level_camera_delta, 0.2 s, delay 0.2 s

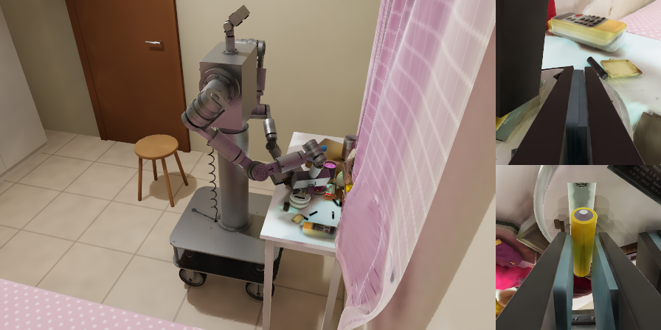R 264 1061 1358, -8 88 47, -99 0 -17, 9. L 224 1069 1358, 38 31 -87, -92 0 -40, 0. Base. Camera 1138, 0 56 83, 100 0 0

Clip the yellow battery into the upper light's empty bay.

R502504495499500500491 L500500500
